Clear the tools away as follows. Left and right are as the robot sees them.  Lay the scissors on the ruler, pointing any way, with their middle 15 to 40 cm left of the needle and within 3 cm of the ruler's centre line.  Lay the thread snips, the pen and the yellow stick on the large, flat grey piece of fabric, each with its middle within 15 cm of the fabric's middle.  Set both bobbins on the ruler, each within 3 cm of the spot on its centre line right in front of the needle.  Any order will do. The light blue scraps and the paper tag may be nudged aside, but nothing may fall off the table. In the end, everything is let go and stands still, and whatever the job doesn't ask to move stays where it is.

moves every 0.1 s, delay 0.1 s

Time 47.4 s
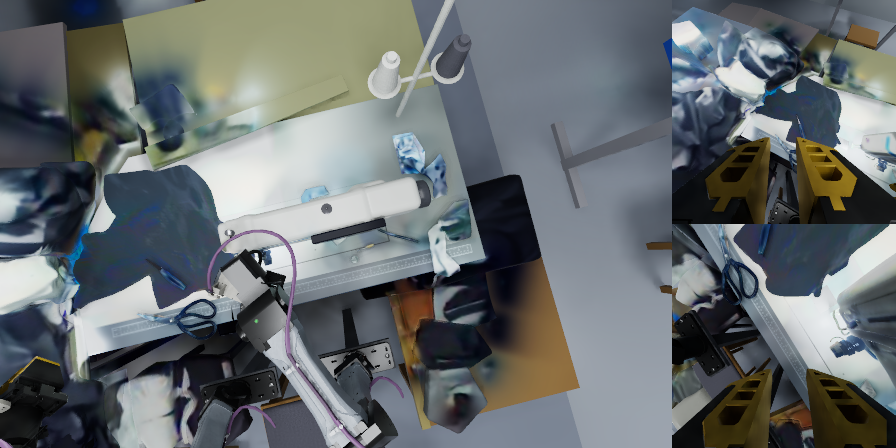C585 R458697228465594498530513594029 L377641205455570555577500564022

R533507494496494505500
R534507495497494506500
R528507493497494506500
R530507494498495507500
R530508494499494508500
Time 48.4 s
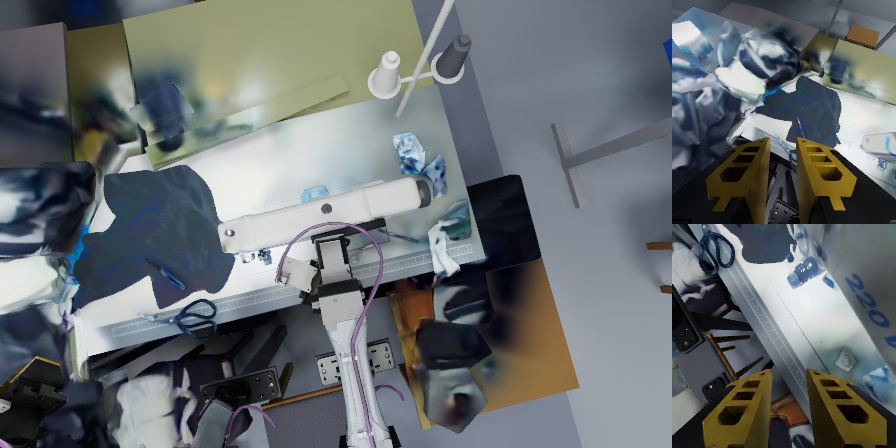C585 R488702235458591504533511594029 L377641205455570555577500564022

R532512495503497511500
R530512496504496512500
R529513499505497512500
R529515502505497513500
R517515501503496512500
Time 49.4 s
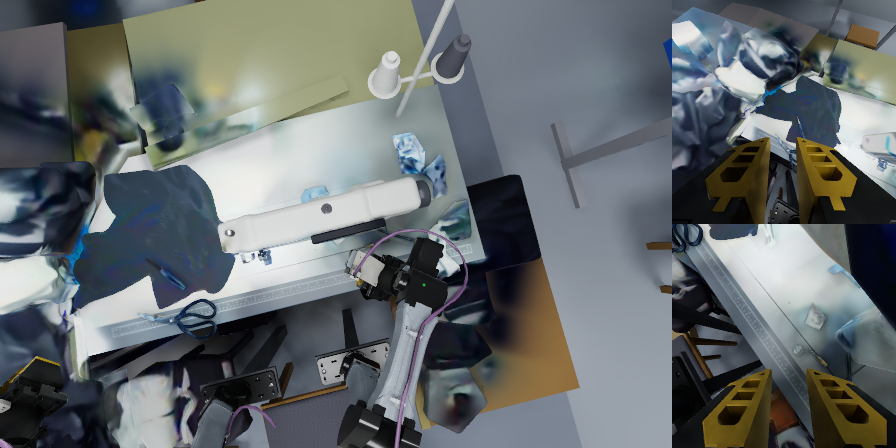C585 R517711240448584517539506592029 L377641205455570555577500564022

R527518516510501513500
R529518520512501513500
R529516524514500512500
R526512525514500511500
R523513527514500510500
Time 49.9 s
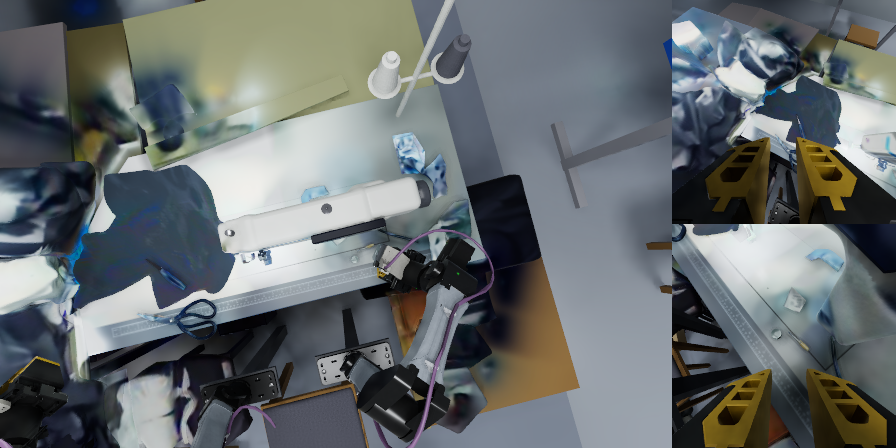C585 R531720246441577525542502591029 L377641205455570555577500564022

R520513527513500510500
R517513526512500510500
R510508519510500509500
R506506516509500509500
R504505514508501509500
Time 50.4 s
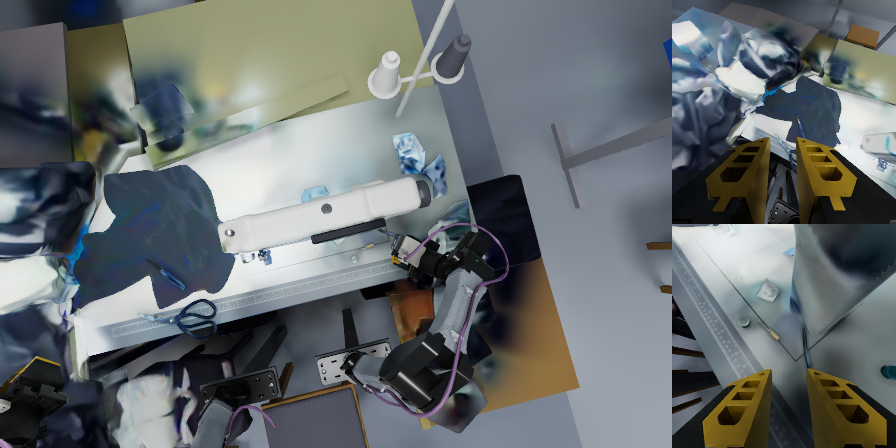C585 R539725253438571533542495591029 L377641205455570555577500564022

R504507515508501509500
R504507513507501509500
R503506511506501508500
R502504510506501508500
R501504509505501508500
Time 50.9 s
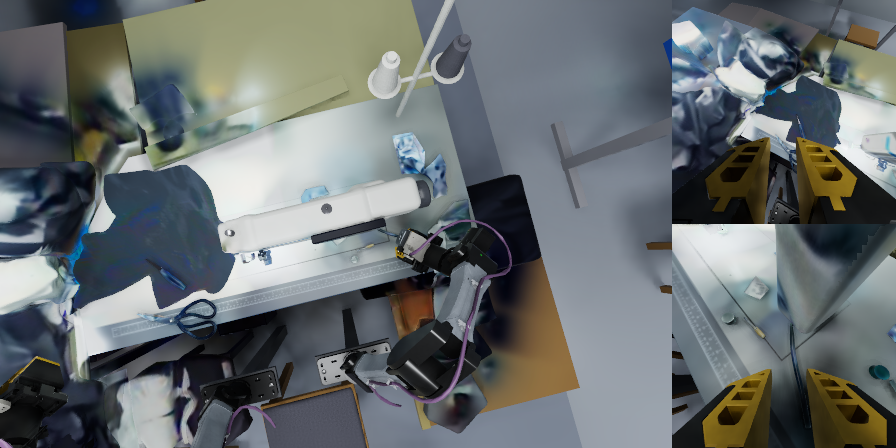C585 R542728258437568536542492590029 L377641205455570555577500564022

R501505509505501508500
R502505508505501508500
R500504506504501508500
R499502504503501508500
R497501503503501507500
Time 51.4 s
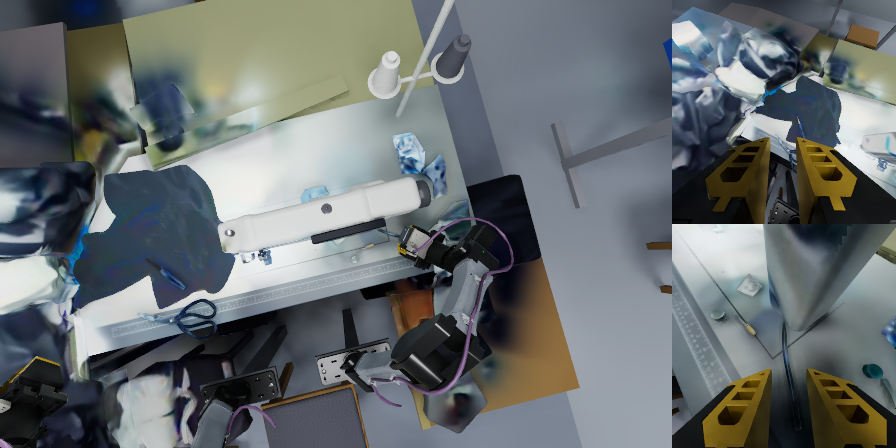C585 R543729260436567538542490590029 L377641205455570555577500564022

R496500502503501507500
R496501501502501508500
R496501501502501508500
R496501500501501507500
R496499500501501505500
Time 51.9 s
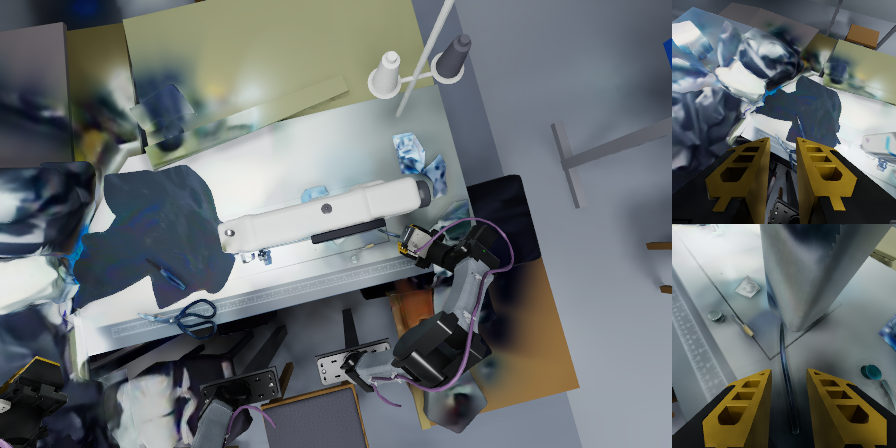C585 R543730260434564539543490590029 L377641205455570555577500564022

R497497499500500503500
R497498499
R498499498
R498500498
R499501498
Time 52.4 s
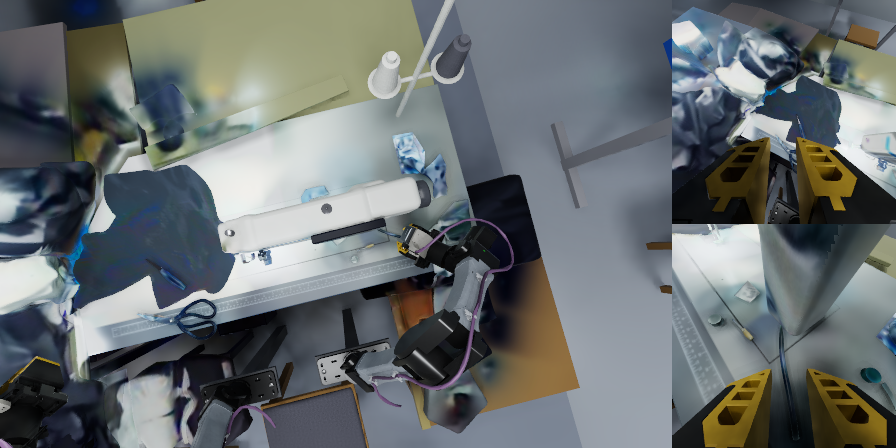C585 R543729261432562540544490589029 L377641205455570555577500564022

hold
hold
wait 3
R499507499498497496500
R498513499497495492500
R498513499497495492500
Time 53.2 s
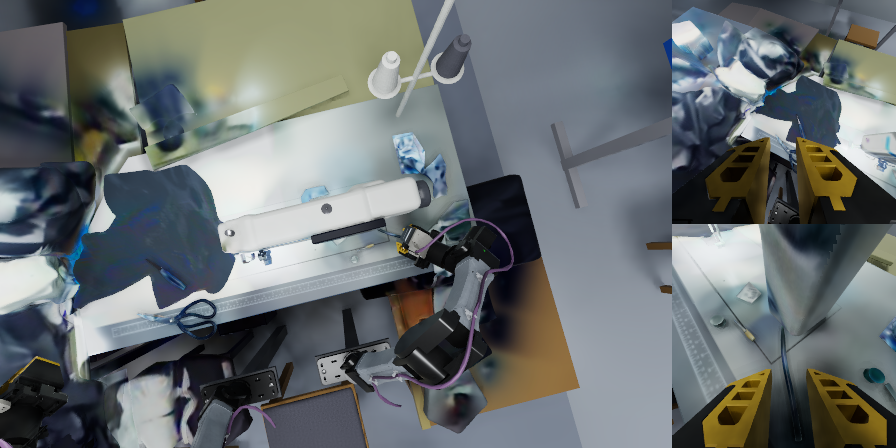C585 R543730260432563539543491590029 L377641205455570555577500564022

R498516499496494490500
R498517500497493489500
R499517500497493489500
R501517501499495491500
R503517501500497493500
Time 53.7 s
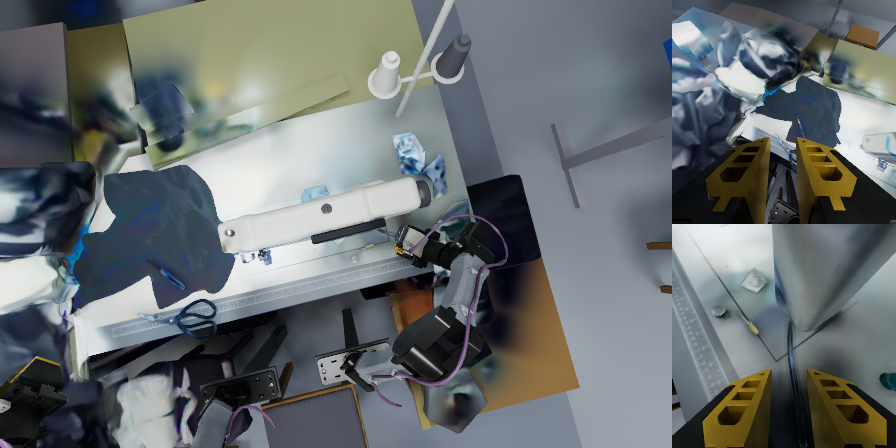C585 R541733259435569531537493593029 L377641205455570555577500564022

R503517502501498494500
R502517501501498495500
R500516500500498496500
R499514499500498496500
R499511499500498497500
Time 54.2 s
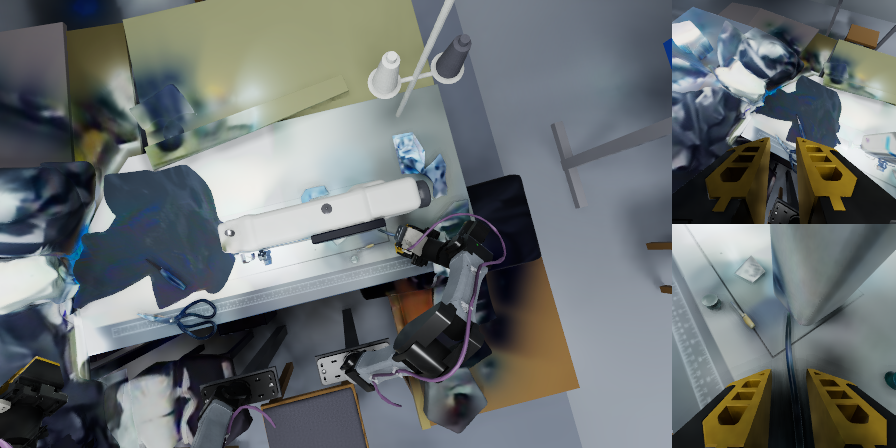C585 R542736260436570531536492593029 L377641205455570555577500564022

R498510499500498497500
R498509498500498497500
R498509499500498497500
R498508498500498497500
R499505499
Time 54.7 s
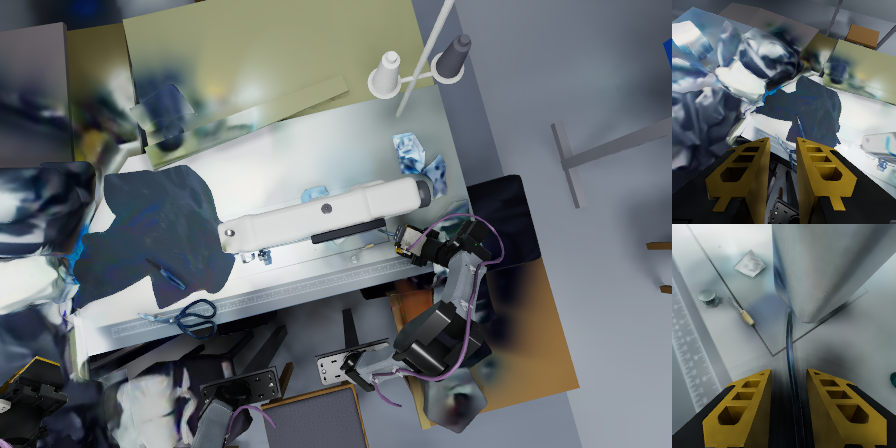C585 R542738260437571531535491593029 L377641205455570555577500564022

R500503500
hold
R500501500500500500471
R500501500500500500471
R500500500500500500489
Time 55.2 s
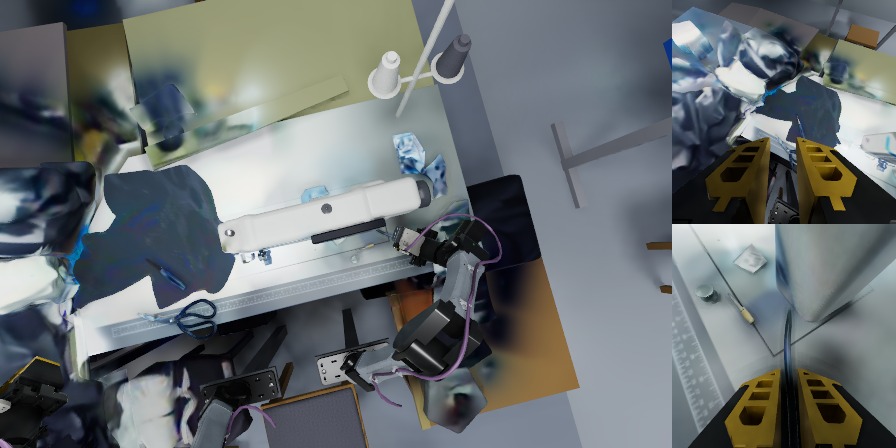C585 R542738260437572530534490593007 L377641205455570555577500564022

R500500500500500500494
R500500500500500500494
R500500500500500500494
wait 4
R499483493499501500494
R497465486
R487454479497501497494
R477444474496502496494
R468445470495501495494
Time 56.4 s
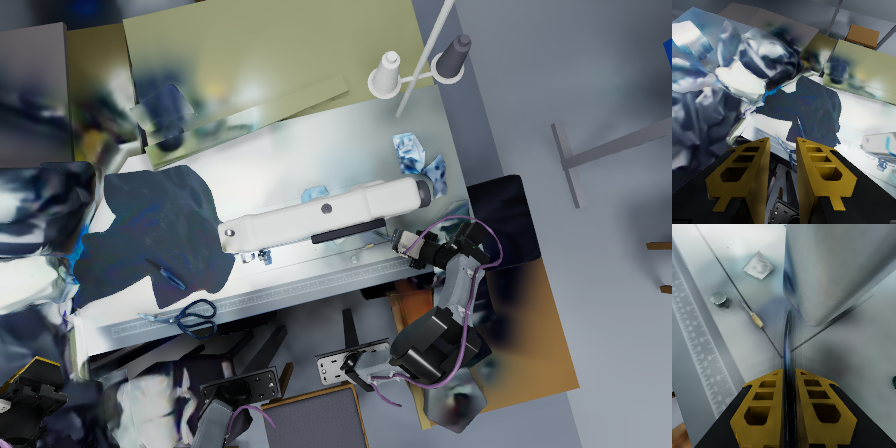C585 R540731256440574530534490594007 L377641205455570555577500564022

R461452468493501495494
R458463468491501496494
R460469470490501496494
R465473474491502497494
R465475476491502497494
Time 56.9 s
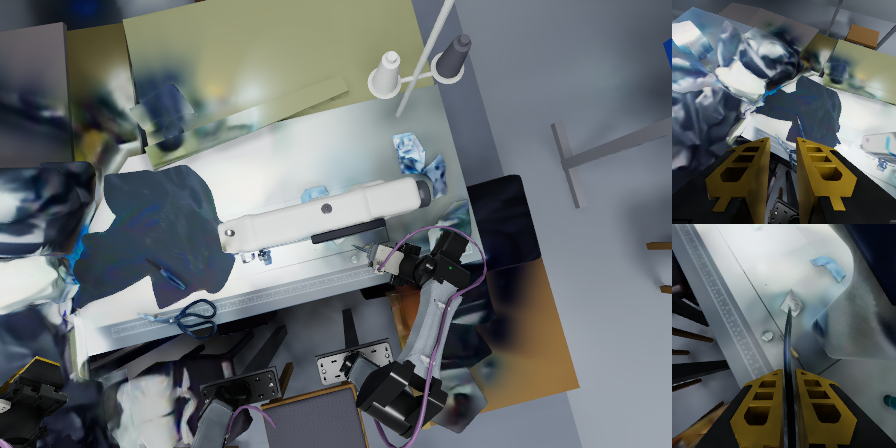C585 R524718247445580523528492596007 L377641205455570555577500564022

R463477477491502497494
R462477478492502496494
R461477478492502496494
R461479479492503496494
R469482482493503497494
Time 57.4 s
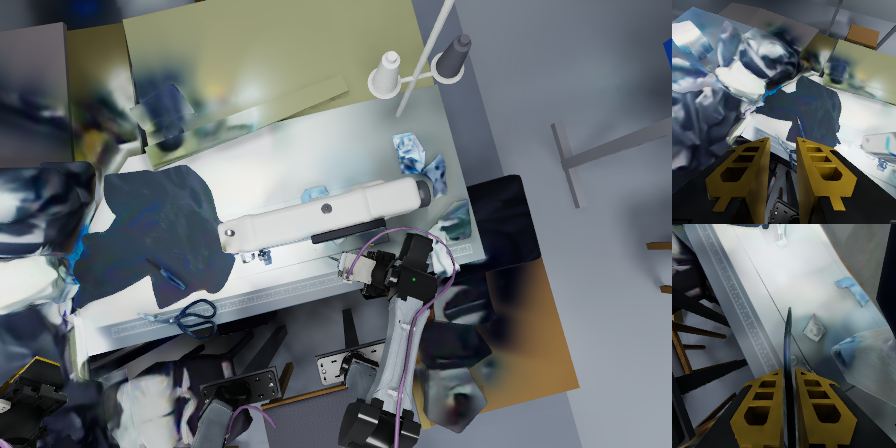C585 R508712241449585515522497597007 L377641205455570555577500564022

R469484482493503497494
R467485482494503496494
R473487484495503497494
R472486484496503497494
R471487485496504497494
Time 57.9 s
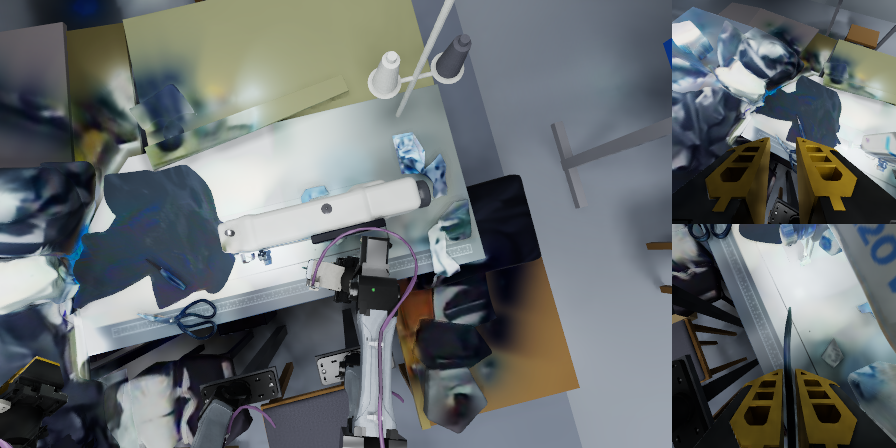C585 R495709236452587507518502598007 L377641205455570555577500564022

R478488488497504497494
R473487488498503498494
R471486489498504498494
R478487492500504498494
R473484494502504499494
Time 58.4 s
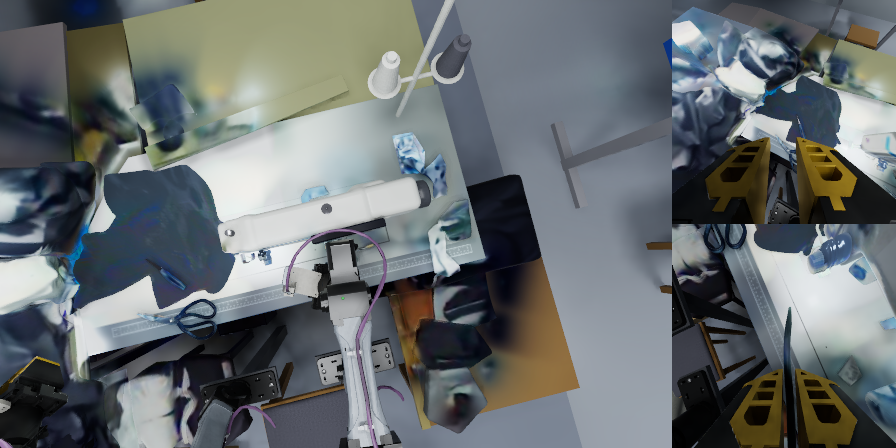C585 R481708230456590498513509599007 L377641205455570555577500564022

R470482498503505499494
R476483502504505499494
R470481506506505500494
R466479511508507501494
R469479513508507502494
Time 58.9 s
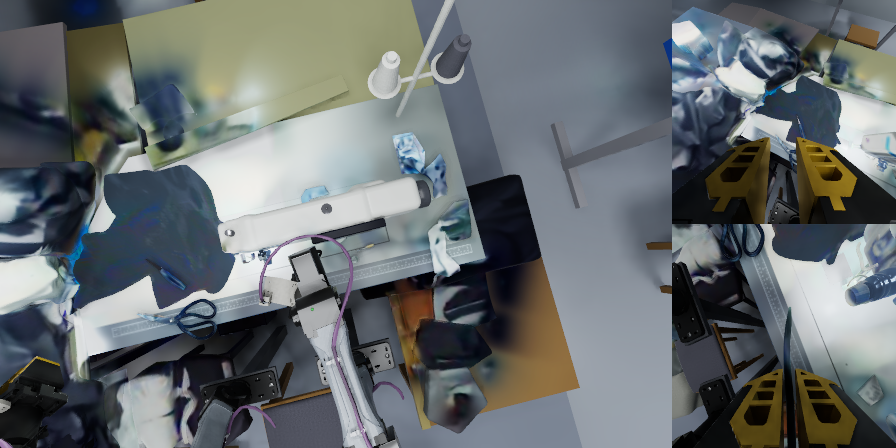C585 R472708225460591495513512598007 L377641205455570555577500564022

R464480513508506503494
R461481515508508502494
R464482516508508502494
R459482515509508504494
R458482516509510505494
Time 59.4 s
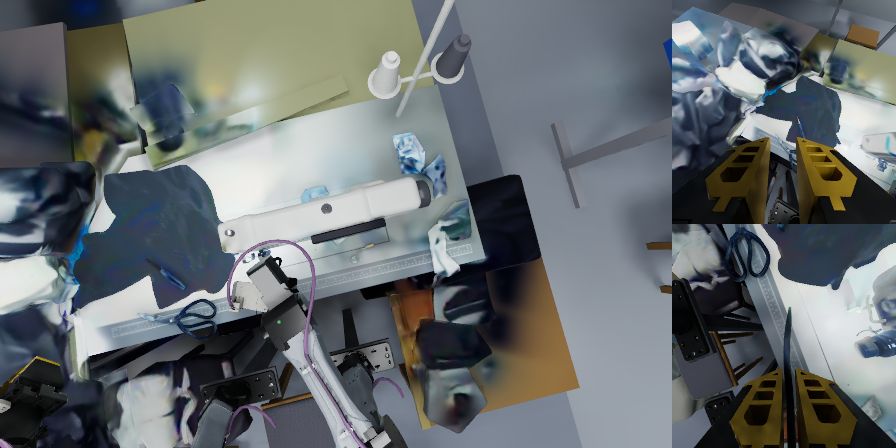C585 R458707223462592496513509599007 L377641205455570555577500564022

R459482517509509505494
R453482518510509506494
R452483521510511506494
R448483521511511507494
R447485525511512508494
